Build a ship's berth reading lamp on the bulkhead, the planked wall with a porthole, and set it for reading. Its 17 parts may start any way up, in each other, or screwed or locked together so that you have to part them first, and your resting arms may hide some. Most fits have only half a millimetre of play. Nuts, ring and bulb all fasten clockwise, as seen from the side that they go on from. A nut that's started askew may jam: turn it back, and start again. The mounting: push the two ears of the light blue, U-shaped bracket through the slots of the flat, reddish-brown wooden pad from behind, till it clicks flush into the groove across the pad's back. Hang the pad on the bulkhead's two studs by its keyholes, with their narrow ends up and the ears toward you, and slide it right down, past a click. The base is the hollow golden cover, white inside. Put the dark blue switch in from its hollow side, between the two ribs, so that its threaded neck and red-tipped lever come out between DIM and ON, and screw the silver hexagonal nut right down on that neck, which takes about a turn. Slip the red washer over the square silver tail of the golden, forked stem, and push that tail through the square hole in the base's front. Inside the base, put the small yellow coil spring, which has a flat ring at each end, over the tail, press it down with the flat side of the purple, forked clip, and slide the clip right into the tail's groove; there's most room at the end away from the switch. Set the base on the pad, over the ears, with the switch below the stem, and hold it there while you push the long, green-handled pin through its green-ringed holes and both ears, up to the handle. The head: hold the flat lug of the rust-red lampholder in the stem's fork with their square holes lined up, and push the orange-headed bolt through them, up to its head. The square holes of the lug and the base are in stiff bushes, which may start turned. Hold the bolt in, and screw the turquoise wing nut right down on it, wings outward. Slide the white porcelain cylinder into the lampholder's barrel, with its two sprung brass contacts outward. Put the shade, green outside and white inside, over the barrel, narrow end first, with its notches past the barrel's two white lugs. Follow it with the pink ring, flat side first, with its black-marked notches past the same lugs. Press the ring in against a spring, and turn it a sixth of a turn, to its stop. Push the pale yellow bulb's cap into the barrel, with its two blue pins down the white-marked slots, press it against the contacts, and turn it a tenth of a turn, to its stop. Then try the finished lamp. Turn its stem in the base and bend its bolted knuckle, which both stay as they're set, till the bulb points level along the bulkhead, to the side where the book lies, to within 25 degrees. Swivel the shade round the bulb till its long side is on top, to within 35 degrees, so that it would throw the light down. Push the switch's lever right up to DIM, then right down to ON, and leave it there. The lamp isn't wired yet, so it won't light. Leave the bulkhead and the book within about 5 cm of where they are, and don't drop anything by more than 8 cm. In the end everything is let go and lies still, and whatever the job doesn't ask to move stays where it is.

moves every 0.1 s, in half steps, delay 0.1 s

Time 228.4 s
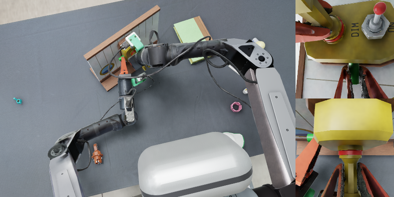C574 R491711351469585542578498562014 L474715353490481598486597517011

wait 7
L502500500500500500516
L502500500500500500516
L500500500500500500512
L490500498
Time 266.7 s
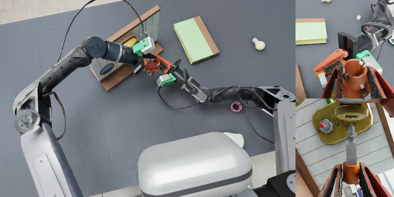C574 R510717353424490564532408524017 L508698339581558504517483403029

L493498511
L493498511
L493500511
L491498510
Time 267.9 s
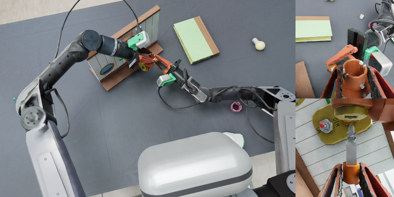C574 R510717353424490564532408524018 L504698344581558504517482403029

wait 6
L500494502
L502492502502498502490
L502494500
hold
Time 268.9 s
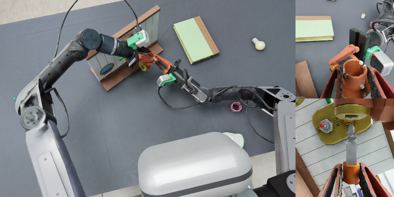C574 R510717353424490564532408524018 L503697345581559505518484403029

hold
hold
hold
hold
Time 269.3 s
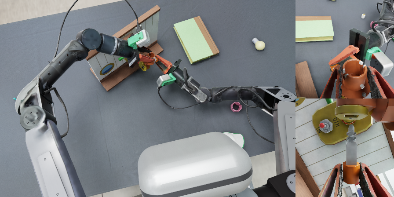C574 R510717353424490564532408524018 L504697345581559505518483403029

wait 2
L500502500500502500490
L500502498500504498490
L500502500
hold
L500504500
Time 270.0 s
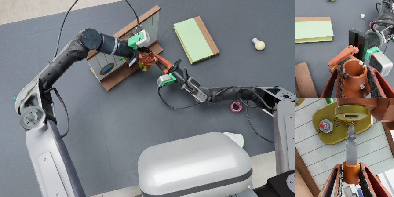C574 R510717353424490564532408524018 L504697345581559504517484403029

L502504498
hold
hold
hold
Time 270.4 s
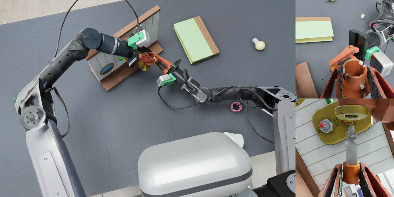C574 R510717353424490564532408524018 L504697345581559504516484403029

hold
L496500501
L493502503500498498490
L493502503
L494502501
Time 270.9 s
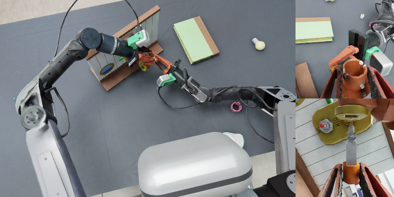C574 R510717353424490564532408524018 L504697345581558504516484403029

L496502499
hold
hold
hold
hold
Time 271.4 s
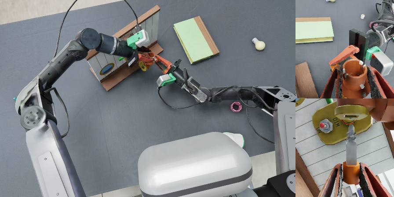C574 R510717353424490564532408524018 L503697345581558504517484403029

hold
R502502500496494499490
R502502498492486500490
R500496498496490499490
R501488504
R496490501
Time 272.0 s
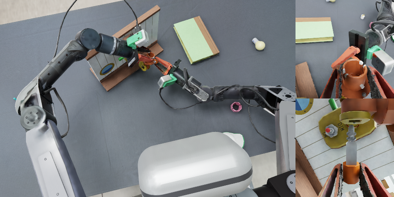C574 R509718352420493559530409529018 L503697345581558504517484403029

R494490499
R494492499
R496492499
R498492502
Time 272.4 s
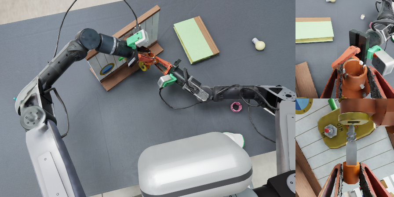C574 R509717352420493560530409529018 L503697345582558504517484403029

R498494502
R498494502
R500494502
R500496502
hold
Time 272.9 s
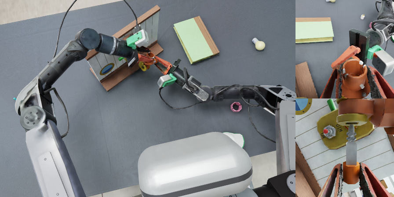C574 R509717352420492559530409529018 L503697345582558504517484403029

hold
hold
R497500495500502502490
R494500492498504502490
R492502490
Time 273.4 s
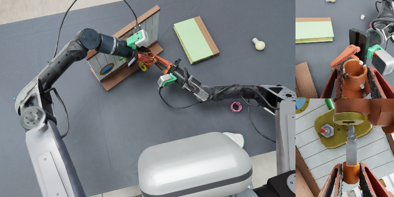C574 R509716352421492561531409528018 L503697345582558504517484403029

R487498487
R486496489
R484494488
R481494485
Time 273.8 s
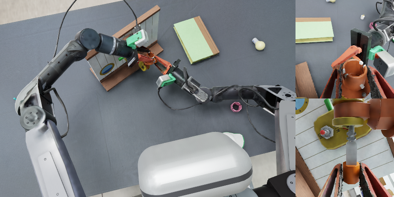C574 R509716352422493562531409528018 L503697345582558504517483403029

R500500500500500500490
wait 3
R493500494
R488500489
R487502487
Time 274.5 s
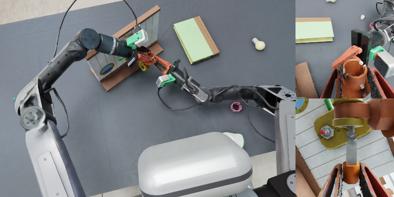C574 R509716352422493563531409528018 L503697345582558504517483403028

R483502484498498502490
R479498483
R477492483
R475490482
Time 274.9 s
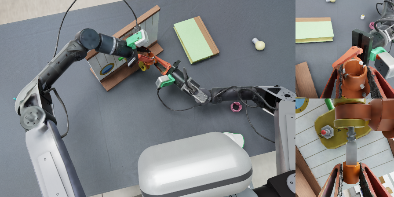C574 R509716351423494564531409528018 L503697345582558504517483403029

R500500500500500500490
hold
hold
hold
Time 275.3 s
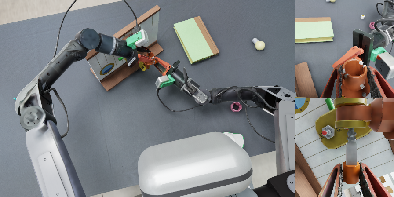C574 R509716351423494564531409528018 L503697345582558504517484403029

hold
R497500497
R497502497
R498504498
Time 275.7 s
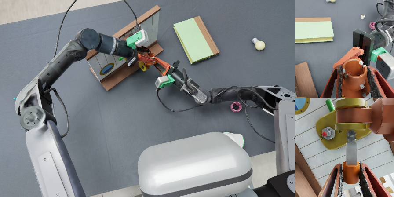C574 R508716351423494564531409528018 L503697345582558504517484403029

R497504497
R497506497
R497508497
R495506497
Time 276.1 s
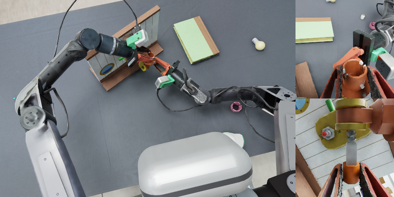C574 R508716351423494564531409528018 L503697345582558504517484403029

R495506497
R497506497
R495506497
R497504497
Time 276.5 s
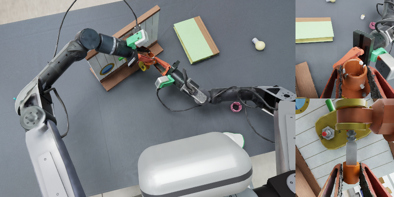C574 R508716351423493564531409527018 L503697345582558504517484403029

R497502497
R500500500
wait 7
R500498502
R502496502
R502494502
R501494504
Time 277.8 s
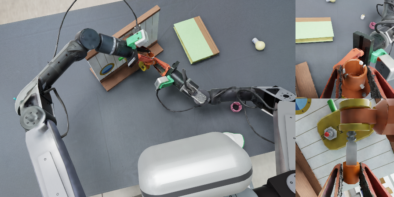C574 R508717350423494564530409528018 L503697345582558504517484403029

R503494507
R503492507
R503492507
R503492507
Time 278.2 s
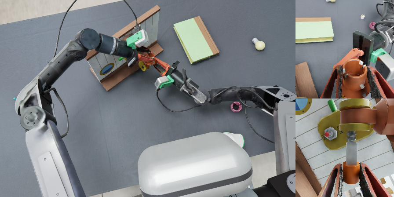C574 R508717350423494563530409529018 L503697345582558504517484403029

R503492507
R503492507
R501492504
R501494504
R500500500
hold
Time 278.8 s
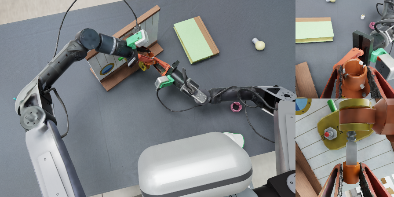C574 R508716351423494563530409529018 L503697345582558504517484403028

hold
hold
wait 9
R495498497
R495498497
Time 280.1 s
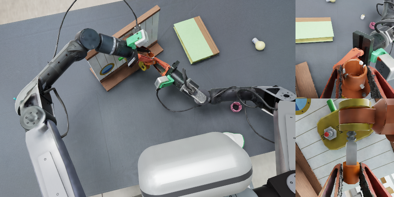C574 R508716351423494564531409529018 L503697345582558504517484403028

R495498497
R494498499
R495498497
R493498496
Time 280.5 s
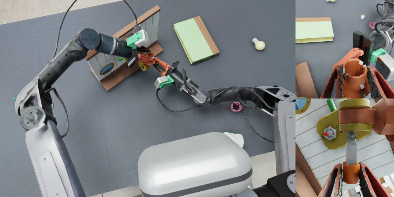C574 R508716351423494564531409528017 L503697345582558504517484403028

R493496496
R493496496
R493496496
R493496496
R493496496
R493496494
R491496494
R491496494
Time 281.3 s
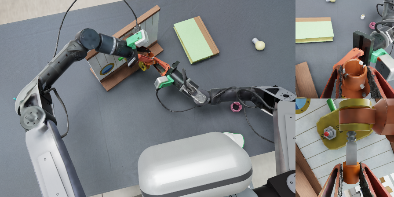C574 R508716351424494565531409528017 L503697345581558504517484403028

R493496496
R491496494
R491496496
R491496494
R500500500500500500490
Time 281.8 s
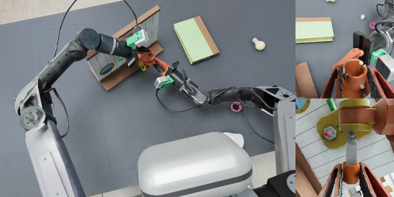C574 R508716351424494565531409528017 L503697345581558504517484403028

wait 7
R508502508
R515506514
R515504514502498498490
R519504517
R524506520501500496490
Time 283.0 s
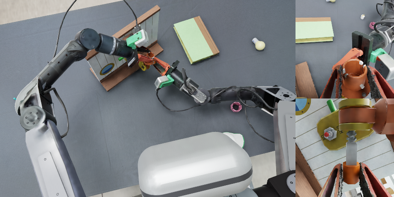C574 R508716351422494562530409529017 L503697345582558504517484403028

R523506517
R518504512
R513502507502504500490
R509498506
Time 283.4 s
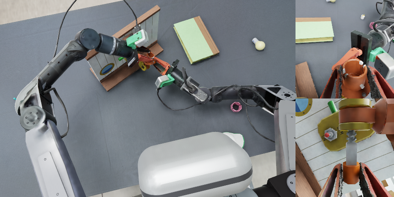C574 R508716351421494561530409530017 L503697345582558504517484403028

R509500504
R507502504
R509502506
R509502504
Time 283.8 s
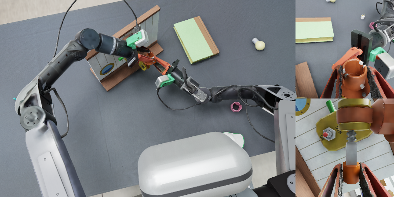C574 R508716351422493562530409528017 L503697345582558504517484403028

R509502504
R509502504
R509502504
R507502506
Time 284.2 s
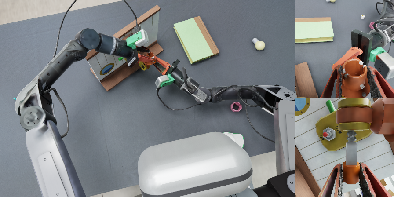C574 R508716351422493562530409528017 L503697345582558504517484403028

R507504504
R507504504
R505502503
R504502501
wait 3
R497498497
R491496494
R491494494498502500490
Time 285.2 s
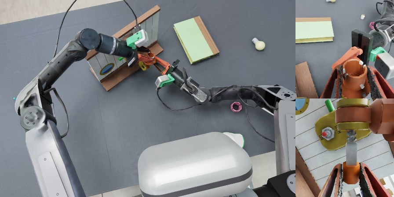C574 R508716351423494563530409528017 L503697345582558504517484403028

R490492491
R488490489500502500490
R486490489
R480488487
